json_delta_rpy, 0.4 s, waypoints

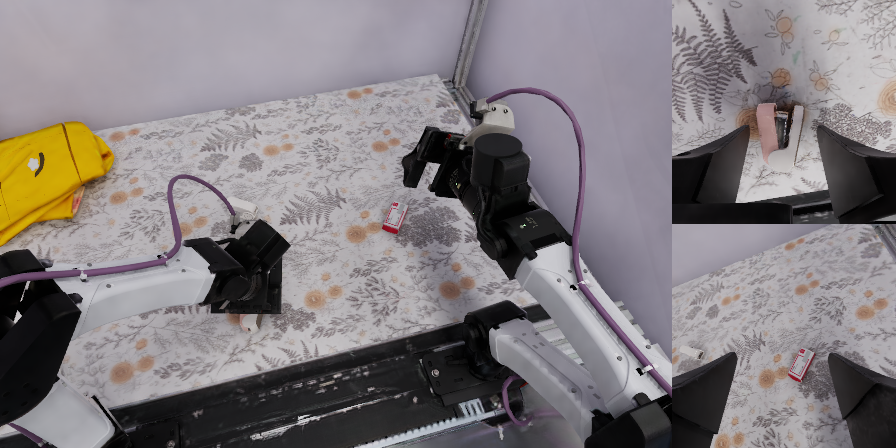R 281 -287 229, 97 -3 -26, -11 -95 -31, 91. L 201 61 30, 44 -8 -90, -25 -97 -3, 66. Camera -194 5 795, 56 -15 -81, -25 -97 0

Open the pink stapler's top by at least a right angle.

{"right": {"position": {"x": 0.0, "y": 0.0, "z": 0.2}}, "left": {"position": {"x": -0.2, "y": -1.1, "z": 52.8}, "rotation": {"roll": -0.9, "pitch": -0.6, "yaw": -0.1}}}
